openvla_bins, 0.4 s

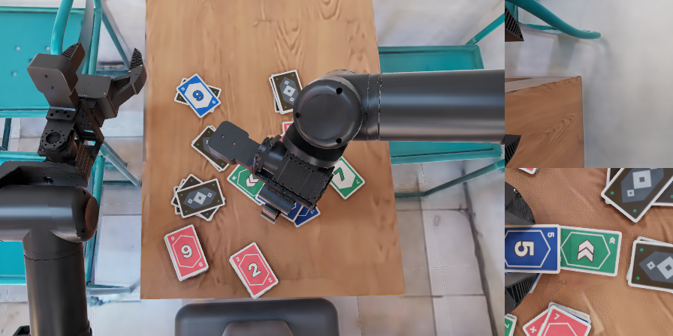R 53 54 727, 0 25 97, 53 -82 21, 53. L -248 -217 705, 11 -85 51, 99 11 -4, 94. Camera 750, 0 -24 -97

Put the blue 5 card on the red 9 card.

128 126 121 128 128 128 135 128 128 128 128 128 128 255
